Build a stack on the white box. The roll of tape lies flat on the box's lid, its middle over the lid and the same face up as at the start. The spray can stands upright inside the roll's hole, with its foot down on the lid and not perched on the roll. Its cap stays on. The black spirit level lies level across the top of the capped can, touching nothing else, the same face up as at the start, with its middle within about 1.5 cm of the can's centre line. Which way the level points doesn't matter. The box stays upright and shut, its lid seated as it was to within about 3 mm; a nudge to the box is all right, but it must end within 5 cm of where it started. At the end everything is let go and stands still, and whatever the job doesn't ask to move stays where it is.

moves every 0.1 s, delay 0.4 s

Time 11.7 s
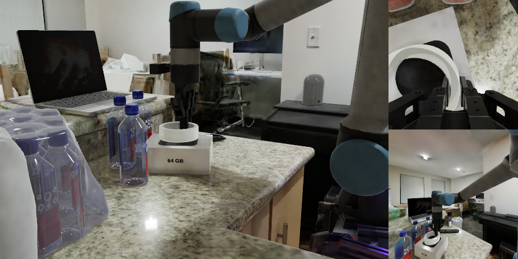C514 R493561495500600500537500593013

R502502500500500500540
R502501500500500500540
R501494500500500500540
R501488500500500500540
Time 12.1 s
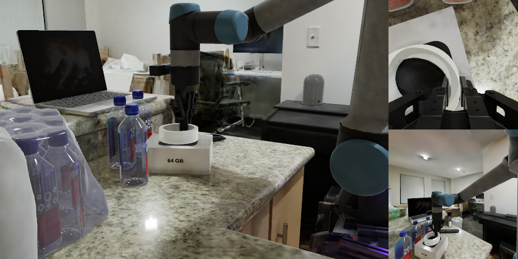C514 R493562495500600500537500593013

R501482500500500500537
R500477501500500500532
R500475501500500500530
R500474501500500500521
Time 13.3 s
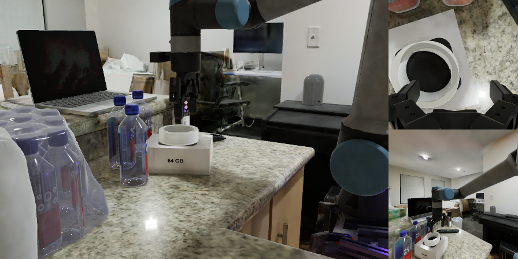C514 R494552495500600500537500593085

R500484501
R500489501
R500493501
R500495501
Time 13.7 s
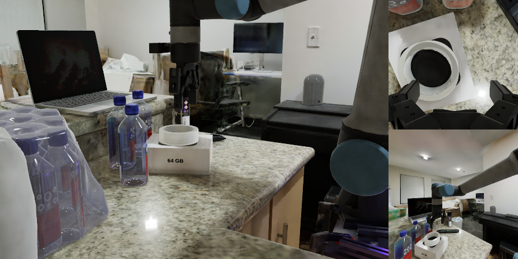C514 R494547495500600500537500593085

R499497501
R499498501
hold
hold
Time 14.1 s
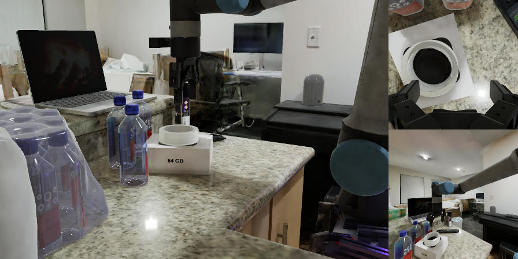C514 R494545495500600500537500593085

hold
hold
hold
R497499508
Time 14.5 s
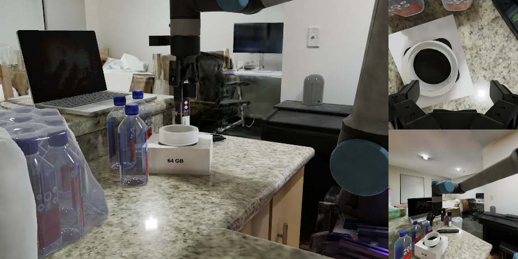C514 R494544495500600500537500593085

R490494532500498500500
R482487568500495500500
R476481608500492500500
R477478643500490500500
R484483621500491500500
R492485635500491500500
R502489638500490499500
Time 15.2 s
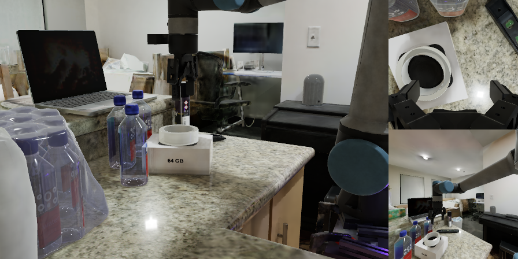C514 R491542502500600500535500594085

R504492609500492499500
R510494605500493499500
R511497582500494500500
R509499558500496500500
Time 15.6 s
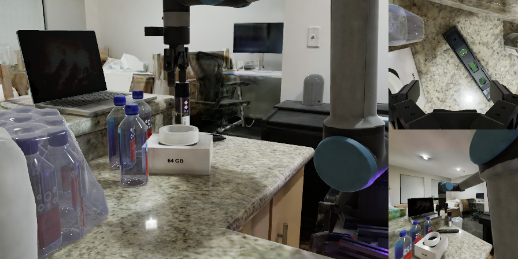C514 R486537537499600500527500596085

R507500537
R504500520
R502501509
R501501504
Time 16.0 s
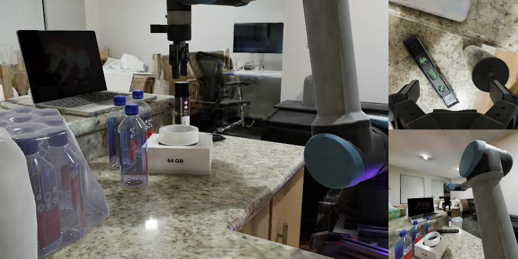C514 R488536561500600500522500598085

hold
hold
hold
hold
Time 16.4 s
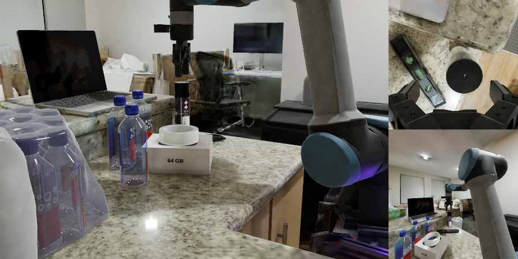C514 R489536566500600500520500598085

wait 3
R499504503500500500486
R499508507500500500486
R498512511500500500486
R498512511
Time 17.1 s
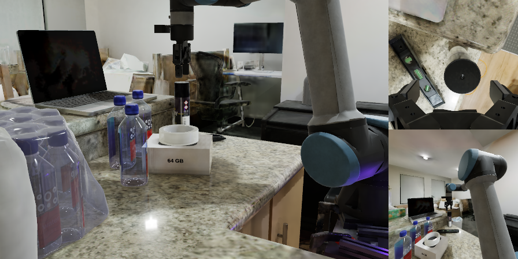C514 R489536566500600500520500598085

R499516509500500500493
R499518507
R500521505
R500524503
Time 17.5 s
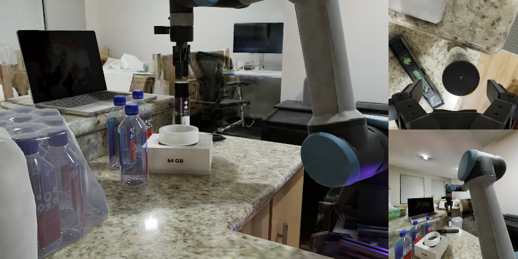C514 R488538567500600500520500598071

R501525502
R501522502
R501519502
R501516502
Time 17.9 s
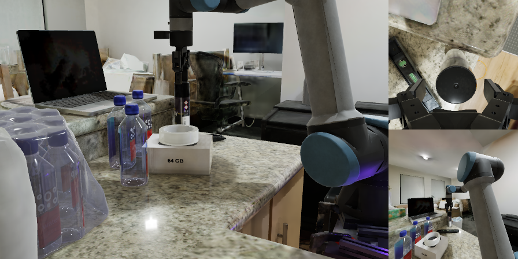C514 R488541569500600500520500598071

R501512502
R501510501
R501507501
R501505501
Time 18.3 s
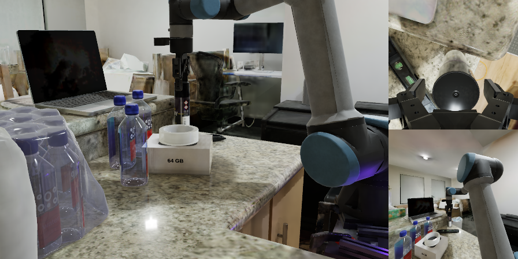C514 R488547569500600500520500598071

R501504501
R501503502
R501502502500500500460
R500500501500500500460
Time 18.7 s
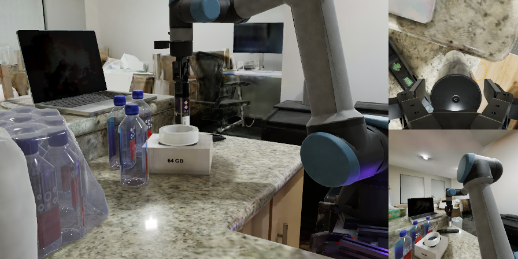C514 R488548569500600500520500598071

R500499501500500500460
hold
R500498500500500500460
R500497500500500500460
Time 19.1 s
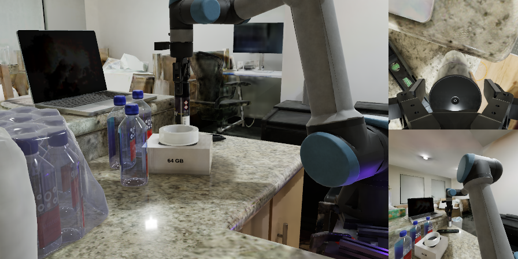C514 R488549569500600500520500598071

R500494500500500500460
R500491500500500500460
R500487496
R500485492
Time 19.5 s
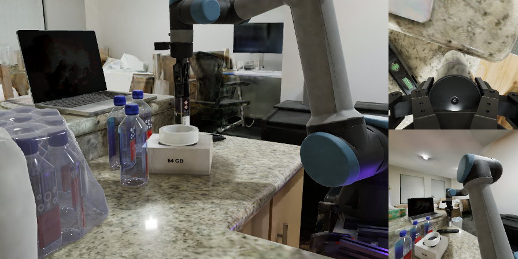C514 R488549569500600500520500598049

R500482487
R499480484
R499479482
R498480482
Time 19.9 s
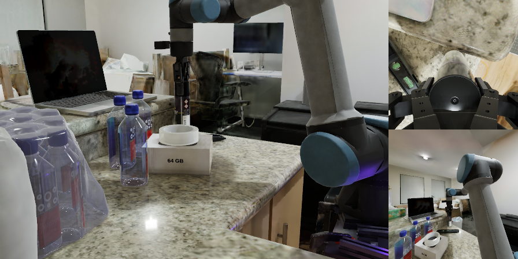C514 R489548569500600499520501598049

R498484486
R498488490
R498492493
R498494496
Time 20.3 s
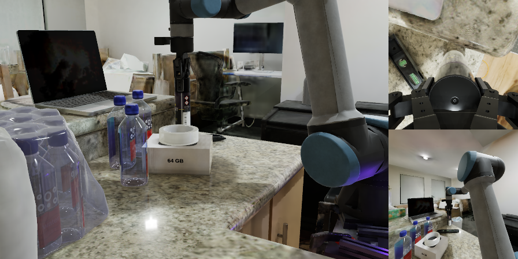C514 R489545566500600499521501598049

R498495497
R499497499
hold
hold
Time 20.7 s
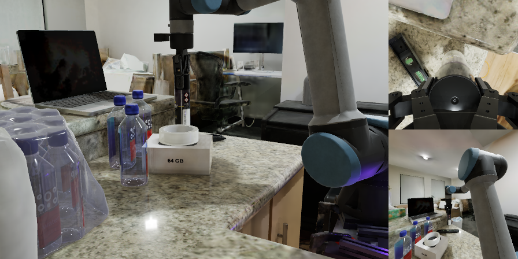C514 R489542563500600499521501598049

hold
hold
hold
hold
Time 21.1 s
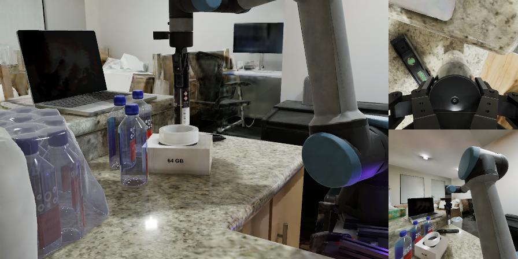C514 R488541563500600500520500598049

hold
R495494483500499500490
R484478437500496500490
R477456375500492500490
R480459382499493500490
R486468405499494500490
R495460373499492499490
R499470401500494499490
R510460360500491499490
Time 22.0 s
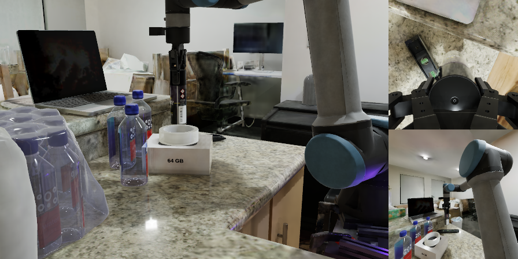C514 R484534546500600500517500599048

R511469390500493500490
R522467375500492500490
R525472392500493500490
R522480418500495500490
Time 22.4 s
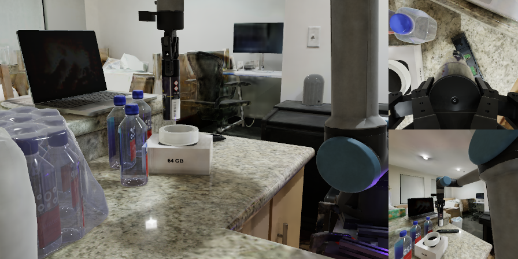C514 R482526520500600500511500599048

R516488446500497499490
R511494470
R506498484
R504500492
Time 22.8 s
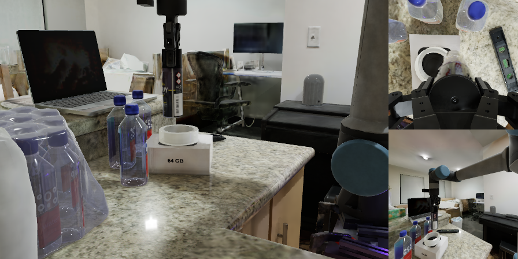C514 R487518493499600500505500600048

R503501495
R502501498
hold
hold
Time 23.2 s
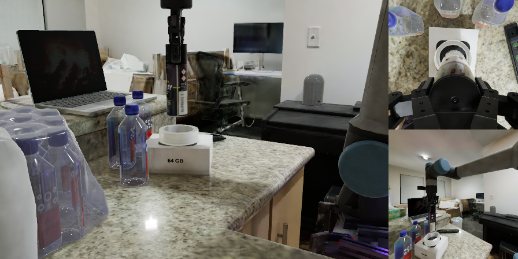C514 R489516486500600500504500600048

hold
hold
hold
R499506501
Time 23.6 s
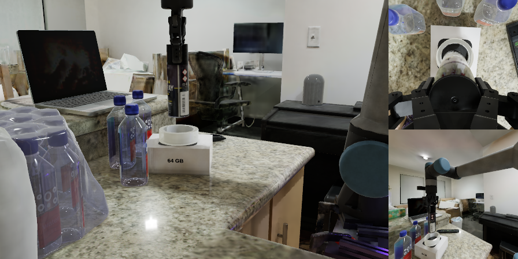C514 R490517485500600500503500600048

R499512501
R499518501
R499521501
R500521501
R500522501
R500522501
R500523502
R500524502
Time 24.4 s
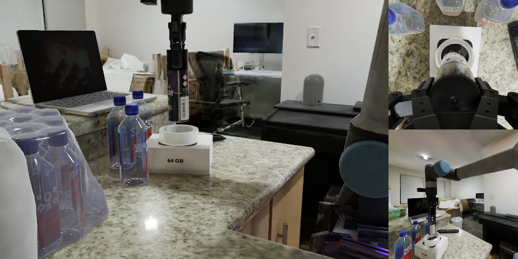C514 R490521485501600500503500600048

R499522502
R499519502
R499516501
R499512501
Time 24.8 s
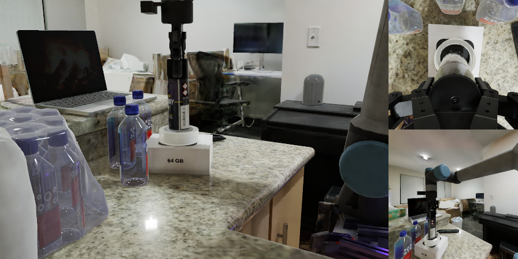C514 R490526485501600500503500600048

R500509501
R500506501
R500504501
R499503501500500500537
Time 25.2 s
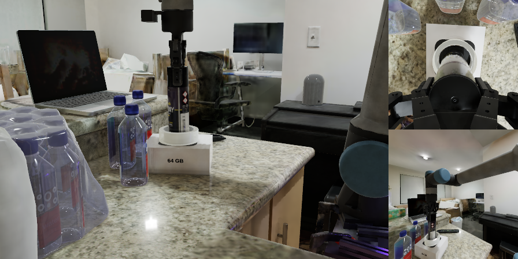C514 R490530485500600500503500600048

R499502501500500500537
R499501501500500500537
R499500501500500500537
R500494501500500500536
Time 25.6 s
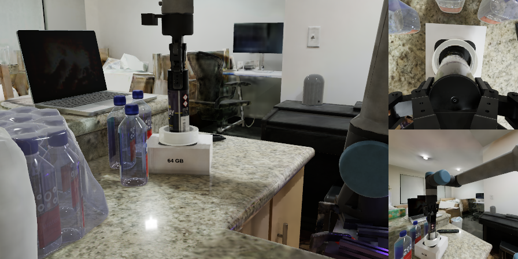C514 R490532485500600500503500600048

R500488501500500500521
R500482501500500500506
R500477500
R500475500
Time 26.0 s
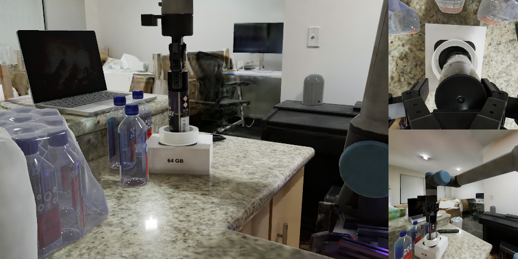C514 R490532485500600500503500600071

R500474500
R498475503
R495476506
R493478509
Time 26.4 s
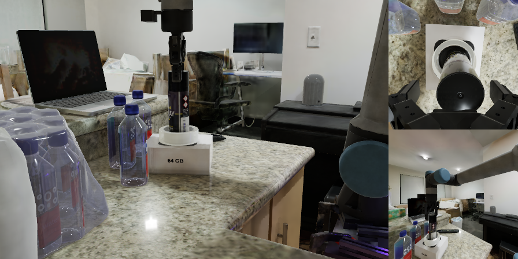C514 R489528485501600500503500600085

R491479512
R490480513
R490482513
R489482513
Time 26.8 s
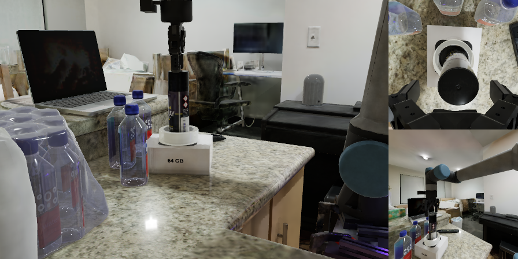C514 R489523486500600500503500600085

R489482513
R489482513
R489481514
R489481514
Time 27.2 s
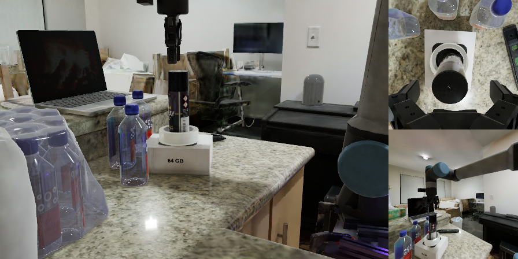C514 R486518489500600500503500600085

R490482513
R492486510
R495490506
R497494503
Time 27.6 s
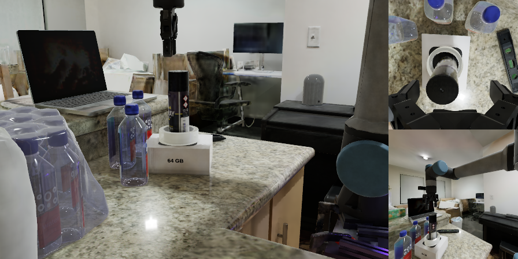C514 R484514493500600500503500600085

R499496502
R500498501
hold
hold
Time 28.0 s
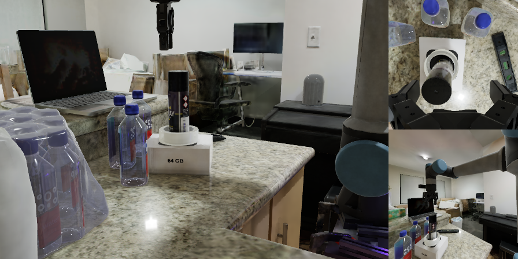C514 R482512495500600500503500600085

hold
hold
hold
R499507506500499500500
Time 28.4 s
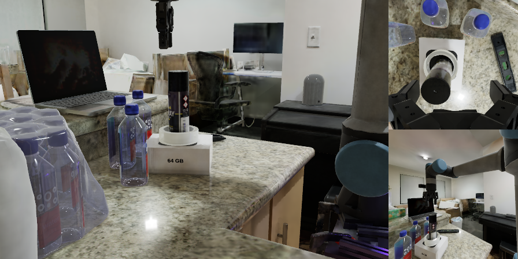C514 R482511495500600500503500600085

R496527522500496500500
R495555546500491500500
R498588571500486500500
R499578563500488500500
R508598576499485500500
R520613582499483500500
R519593566499486500500
R530603569500484500500
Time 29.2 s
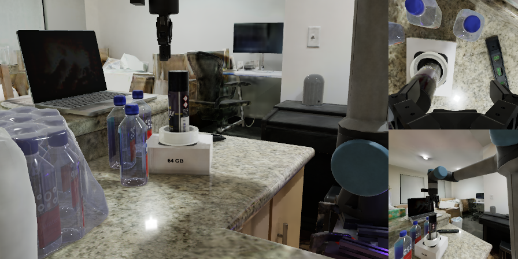C514 R480521504500600500497500600085

R539603563500484500500
R543599557500485500500
R539582544500487500500
R529557529500491500500
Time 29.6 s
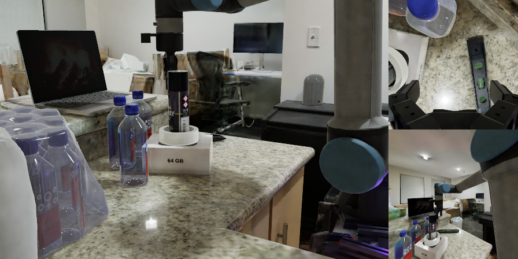C514 R484548525500600500483500599085

R519535516500495500500
R510519508
R505510503
R503505501
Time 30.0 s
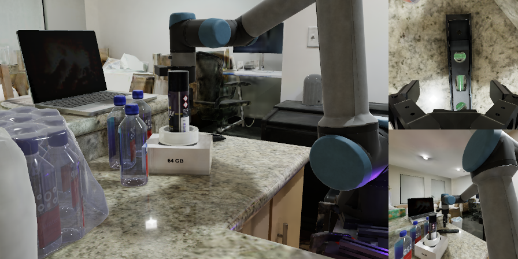C514 R492567537500600500473500596085

R502503500
R501502499
hold
hold
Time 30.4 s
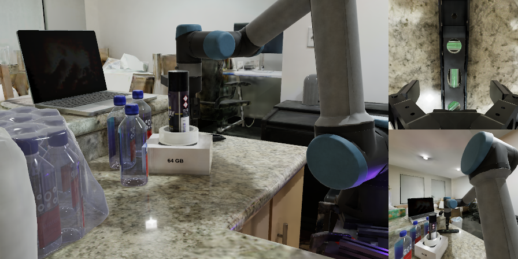C514 R495573540500600500470500595085

hold
hold
hold
R499504500500500500474
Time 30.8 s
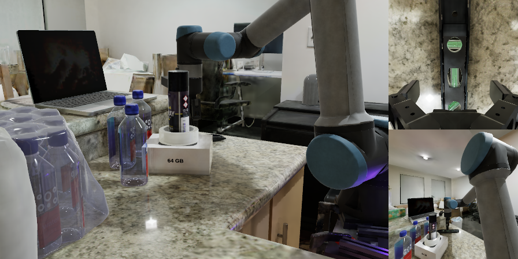C514 R495574540500600500470500595085

R498508500500500500474
R498512499500500500474
R497514499
R498513499500499500482
R498513499
R498512499
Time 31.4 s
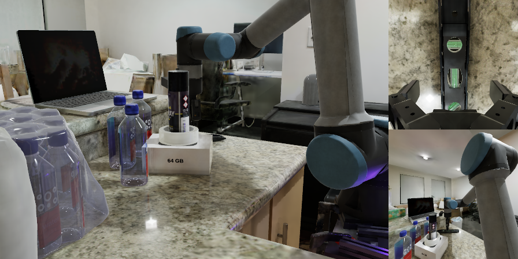C514 R495575540500600500470500595077

R499510499
R499508499
R499505499
R499503499
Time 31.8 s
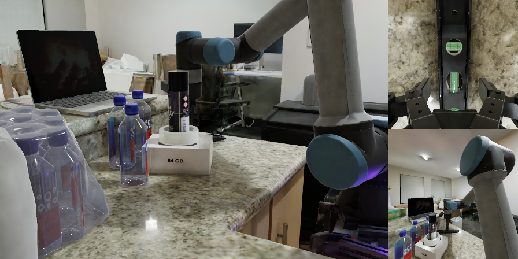C514 R495578540500600500469500595059

R499502499
R499501499
R499501499500500500460
R500500499500500500460
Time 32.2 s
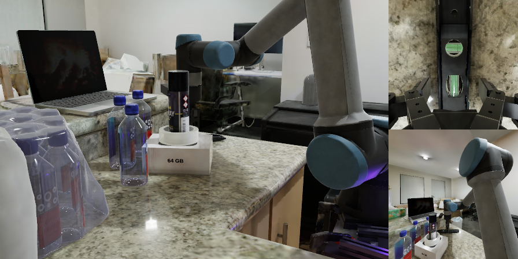C514 R495580540500600500469500595059

R500499499500500500460
hold
R500498500500500500460
R500498500500500500463
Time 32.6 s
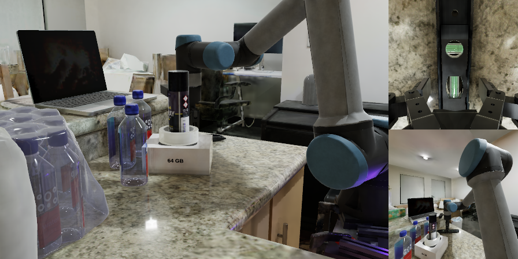C514 R494580540500600500469500595059

R500492500500500500463
R500486500500500500463
R500480501
R500482501
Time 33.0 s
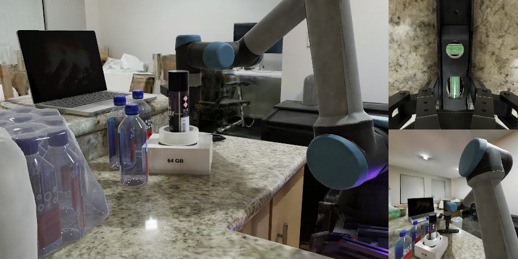C514 R494580539500600500469500595037

R499486501
R499490501
R499494502
R499496502
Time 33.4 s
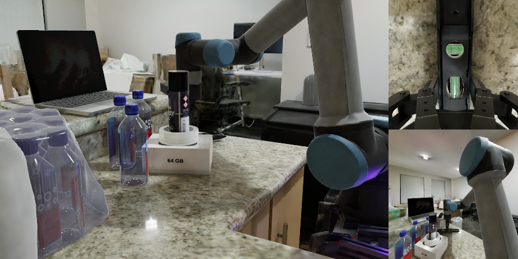C514 R495578539501600499469501595037

R499497502
R499497502
R499498501
hold
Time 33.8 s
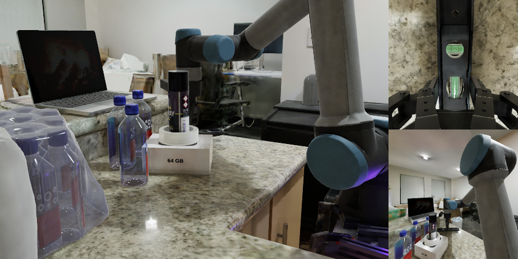C514 R495576539501600499469501595037

hold
hold
hold
hold
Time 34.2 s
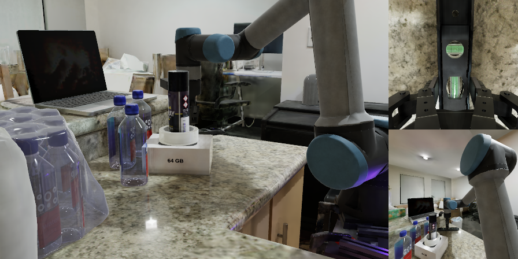C514 R494575539500600500469500595037

R501494500
R504475499
R509448497
R516417492
R524390485
R534371476
R529396478
R536394471
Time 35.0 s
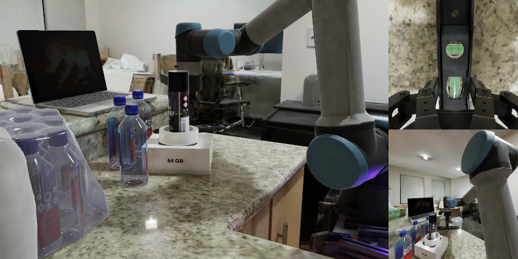C514 R495568539500600500469500595037

R539399465
R541405463
R536422466
R526447476
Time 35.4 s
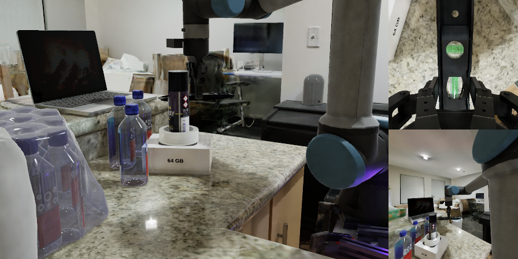C514 R502540534500600500469500595037

R517468485
R509484492
R505492497
R502497499
